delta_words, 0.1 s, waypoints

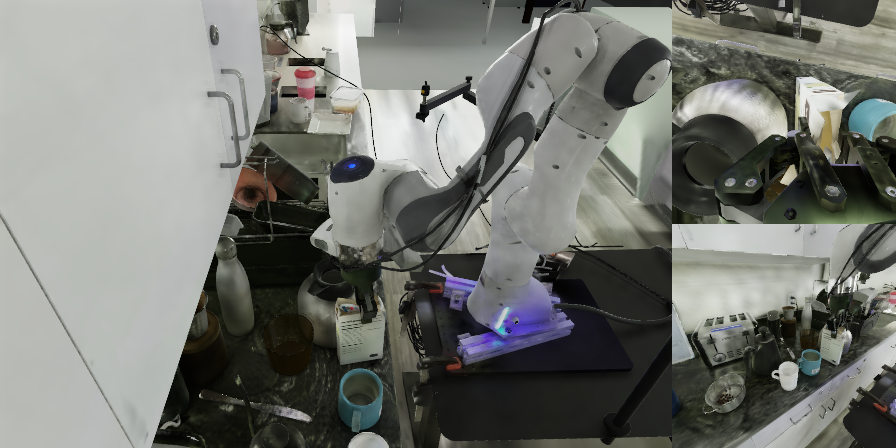R 61 693 599, 11 99 3, 18 1 -98, 28. Camera 993, 0 62 79, 100 0 0

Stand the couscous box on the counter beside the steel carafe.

R right 2 down 2 tipaway 0
